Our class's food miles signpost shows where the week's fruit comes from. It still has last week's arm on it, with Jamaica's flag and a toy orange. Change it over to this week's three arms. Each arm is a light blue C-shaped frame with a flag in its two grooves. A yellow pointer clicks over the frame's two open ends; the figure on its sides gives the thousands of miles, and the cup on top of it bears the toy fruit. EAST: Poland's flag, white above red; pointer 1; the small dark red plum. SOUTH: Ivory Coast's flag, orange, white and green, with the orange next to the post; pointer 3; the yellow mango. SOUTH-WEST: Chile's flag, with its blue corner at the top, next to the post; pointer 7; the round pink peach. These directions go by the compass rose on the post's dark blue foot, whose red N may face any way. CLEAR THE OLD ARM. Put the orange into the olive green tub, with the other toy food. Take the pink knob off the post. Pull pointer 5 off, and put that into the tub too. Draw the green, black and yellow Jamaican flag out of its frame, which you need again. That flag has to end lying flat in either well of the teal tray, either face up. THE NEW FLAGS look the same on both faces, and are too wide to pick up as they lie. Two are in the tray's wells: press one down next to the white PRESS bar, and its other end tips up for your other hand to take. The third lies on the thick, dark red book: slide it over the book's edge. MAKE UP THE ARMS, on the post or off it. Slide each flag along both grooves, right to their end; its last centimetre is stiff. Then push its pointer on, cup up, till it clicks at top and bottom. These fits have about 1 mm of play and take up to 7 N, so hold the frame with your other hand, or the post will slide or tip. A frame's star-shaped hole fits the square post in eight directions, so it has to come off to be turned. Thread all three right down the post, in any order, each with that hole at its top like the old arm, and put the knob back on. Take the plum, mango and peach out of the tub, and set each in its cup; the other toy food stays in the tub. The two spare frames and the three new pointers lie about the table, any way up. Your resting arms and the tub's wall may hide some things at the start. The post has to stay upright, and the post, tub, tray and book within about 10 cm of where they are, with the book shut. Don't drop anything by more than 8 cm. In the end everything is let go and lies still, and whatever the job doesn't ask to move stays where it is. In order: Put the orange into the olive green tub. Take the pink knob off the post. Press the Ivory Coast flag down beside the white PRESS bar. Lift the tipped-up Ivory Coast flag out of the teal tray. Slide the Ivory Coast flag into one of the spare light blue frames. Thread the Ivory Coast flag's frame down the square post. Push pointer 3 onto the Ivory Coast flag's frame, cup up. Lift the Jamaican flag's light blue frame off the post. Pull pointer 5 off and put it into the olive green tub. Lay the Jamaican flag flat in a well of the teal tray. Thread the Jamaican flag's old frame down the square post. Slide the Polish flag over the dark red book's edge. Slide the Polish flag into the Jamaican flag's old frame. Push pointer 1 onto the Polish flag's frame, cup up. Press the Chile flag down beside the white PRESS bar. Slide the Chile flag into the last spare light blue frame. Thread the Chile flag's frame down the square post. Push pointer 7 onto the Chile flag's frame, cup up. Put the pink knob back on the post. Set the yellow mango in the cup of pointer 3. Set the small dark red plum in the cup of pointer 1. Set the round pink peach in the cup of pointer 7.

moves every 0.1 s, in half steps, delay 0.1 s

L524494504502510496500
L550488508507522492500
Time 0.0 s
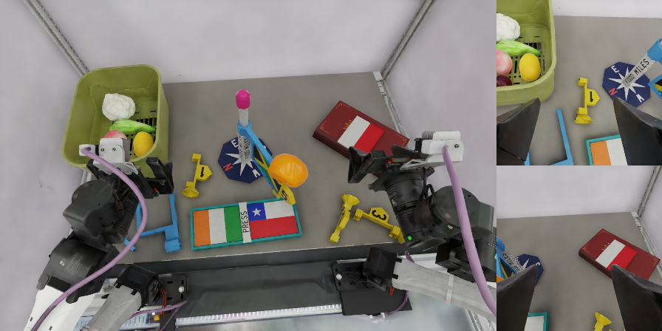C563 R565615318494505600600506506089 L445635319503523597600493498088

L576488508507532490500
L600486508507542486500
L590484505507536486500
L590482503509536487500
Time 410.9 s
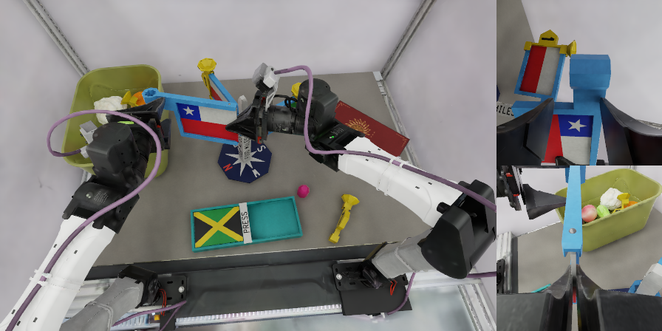C563 R489625341403505523524519595004 L452620346492526596503403526056

R497500492 L506480523508504499500
R495500490500494500497 L507478519508504499500
R495498490500494502497 L509476515508502499500
R495498488500492502497 L509476511508502499500
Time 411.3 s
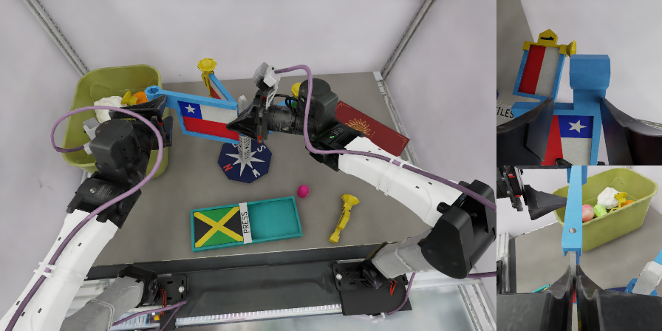C563 R490625341403506524525519595004 L452620348493525596503403526056

R495498488500492502497 L507476511508502499500
R495498488500492502497 L505474510508502499500
R495498488500492502497 L503474510508500499500
R495498488500494500497 L505474508508502499500
R495498490502494500497 L505474508508502499500
R495498490502494500497 L503474508508500499500
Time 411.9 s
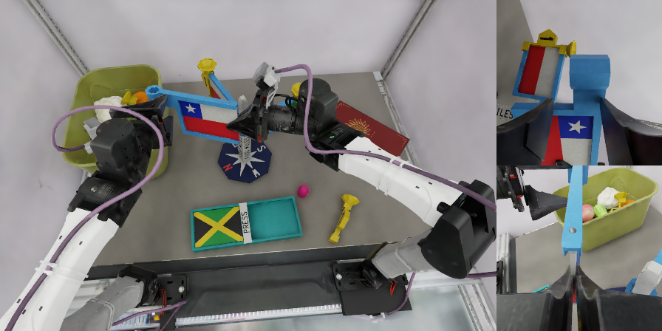C563 R490625341403506524525519595004 L452620348493525596503403526056

R495498490502494500497 L504474506508502499500
R495500490500494500497 L504478504506502498500
R495504490500494500497 L502482502506500498500
R497506488498494498497 L504486500
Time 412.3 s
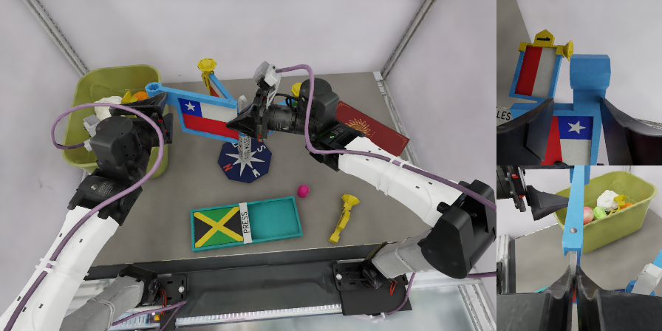C563 R490624342403504524525518595004 L453619349493524597503403524056

R497508488498494498497 L502490500
R497510488496494498497 L502492500
R497508488496494498497 L502492500
R497508490496494498497 L500492500
R497508490496494498497 L500492500
R497508490496494498497 L500494500
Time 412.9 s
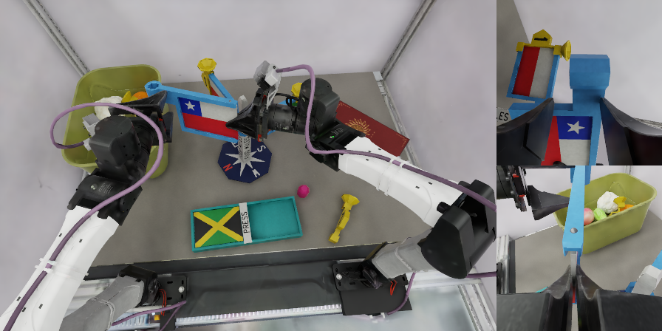C563 R490624341403503524524518595004 L453618349493523597503403523056

R497508490496496498497 L500494500
R499508492496496498497 L500496500
R499508492
R499506492
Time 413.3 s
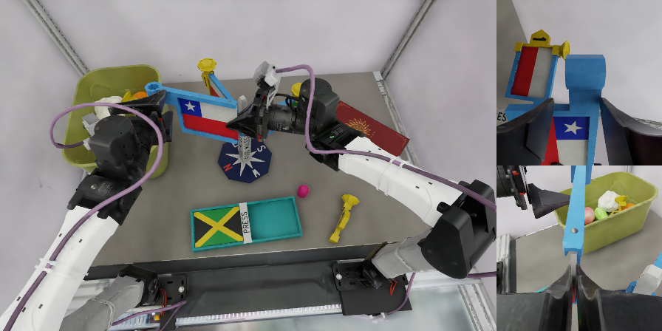C563 R489624338402505517518520596004 L453616349493521598502402521056

R503502516502508500497 L500506498
R509500535502518500497 L506510496
R509500535502518500497 L506510496
R509500535502518500497 L505508480
R510500533502518500497 L505506466494500500500
R510500533502516500497 L504504450494498500500
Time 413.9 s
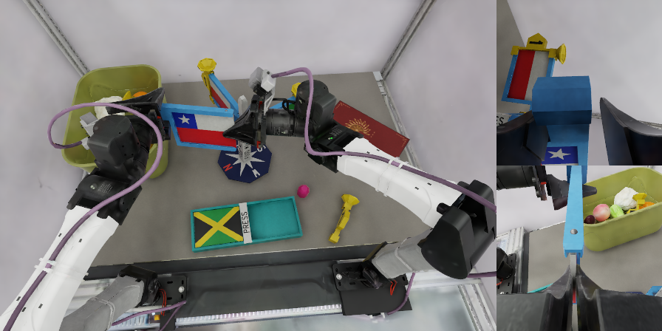C563 R488625336401505514514520597004 L452616349491521597502402521056

R510500533502516500497 L505504440494496500500
R510502533502518498497 L506508452494498498500
R506504531500518498497 L503516458494498500500
R506506531498518498497 L503522464492498499500
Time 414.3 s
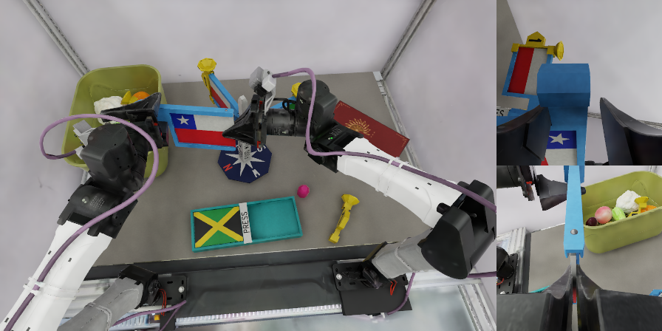C563 R488624336401503513514519597004 L452613342489519598501402519056

R506506525498514498497 L501528464490496501500
R505506516498510498497 L498530470490496501500
R503504508 L494534473488494503500
L486544479486490505500
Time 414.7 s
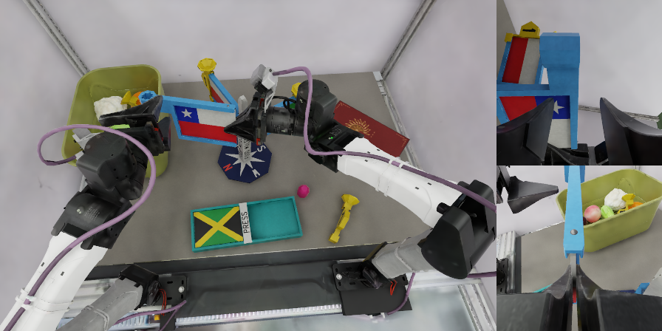C563 R489625339402505521522519596004 L454610339492517598499401517056

R498496496 L484546479483490507500
R498496494 L484544475485490507500
R498496494 L482544475485488507500
R498496494 L484544479485490507500
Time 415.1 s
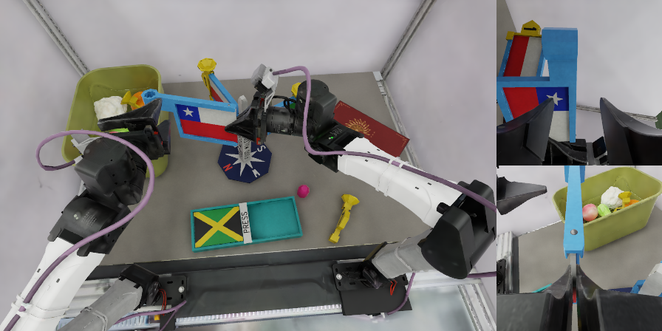C563 R489625340403506522523520595004 L455609336491517598498402517056

R496496494 L483548487485490509500
R498496494 L483550493483490509500
R498496498 L484548495485492509500
R498496498 L484548495485492509500
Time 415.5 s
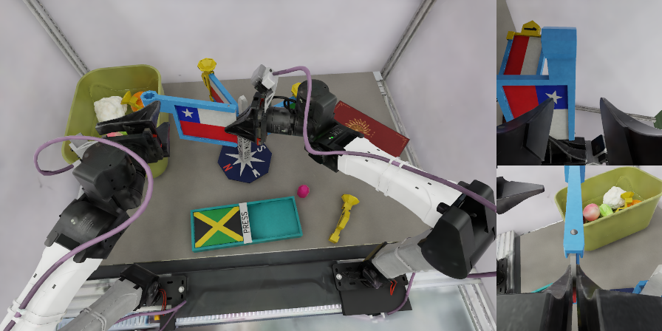C563 R489625339402506520521520596004 L454610335490518598498402518056

L486546495485492509500
R500496502 L486544495487494507500
L490536497490496505500
L494522498494498504500
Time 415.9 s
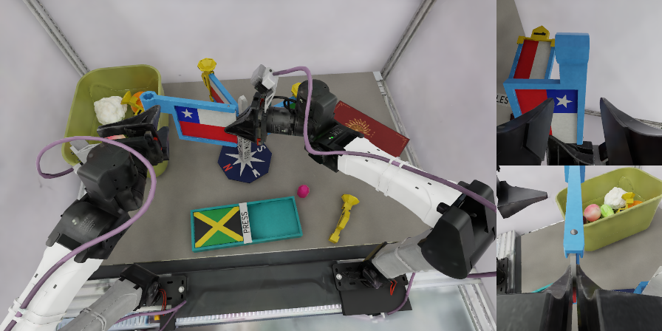C563 R489625339402505520521519596004 L453614334487523597500403523056

L496506500
hold
hold
L500496502
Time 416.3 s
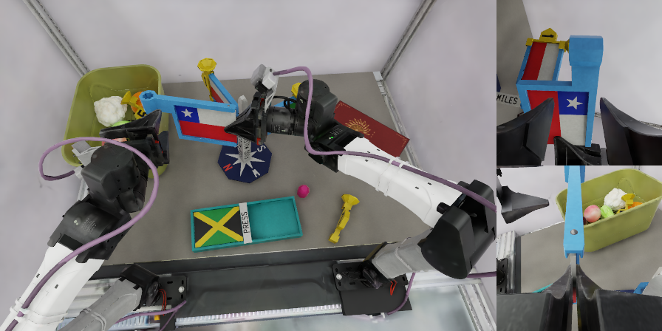C563 R489625339402505520521519596004 L453616334486524596501403524056

L500496502
L500496502
L500496502
L500496502
L500496502
hold
L502496500
L501496512502504500500
L502496524504506500500
L503494534504510500500
L507494539504514502500
L513496541504518502500
L515490537506518502500
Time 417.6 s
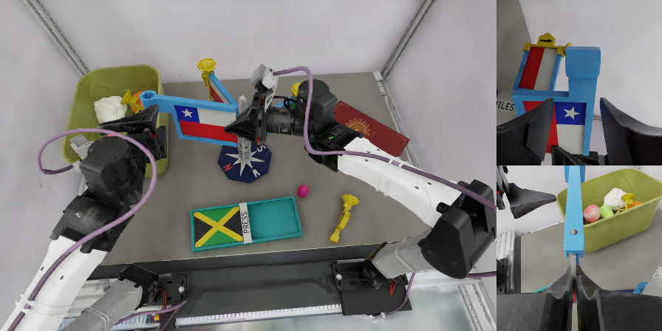C563 R489625339402505520521519596004 L450617339486525596501403525056

L515488537508516501500
L516482531508512501500
L514480525508510501500
L512482521508508501500
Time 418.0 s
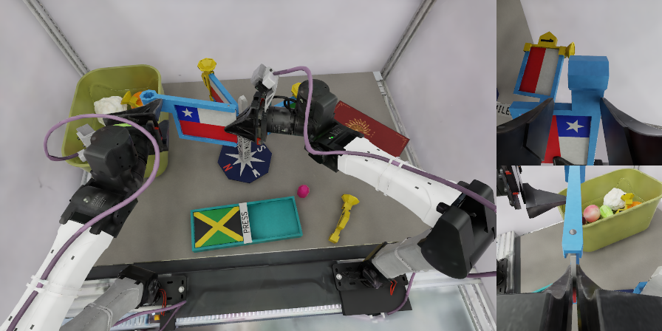C563 R489625340402505521522519596004 L451619345490525596502403525056

R496498494 L508480521508508501500
R496496494 L506480521508506501500
R497496492 L504480520506506500500
R497498490 L507480519506504500500
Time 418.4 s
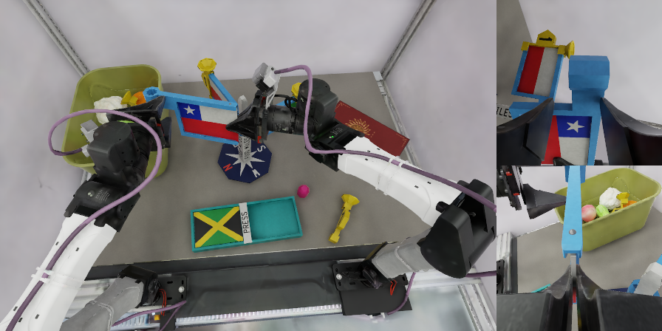C563 R490625341403505523524519595004 L452619347492524597502403525056

R497496488 L507480517506504502500
R495496488500494500497 L509478513506504502500
R495496486500494500497 L509478509506504502500
R495496486502492500497 L510476507506504502500
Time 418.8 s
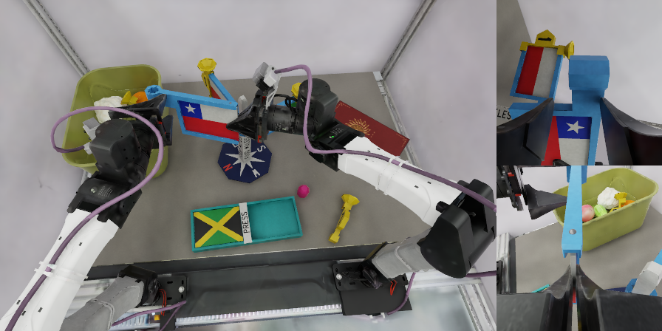C563 R490625341403505524525519595004 L452620348492524597502403525056

R495496486502492500497 L508476507506504502500
R495496486502494500497 L506476506506502502500
R495496488502494500497 L506476506506502502500
R495496488502494500497 L506476506506502502500
R497496488502494500497 L504476506506502500500
R497496488500494500497 L504478504506502500500
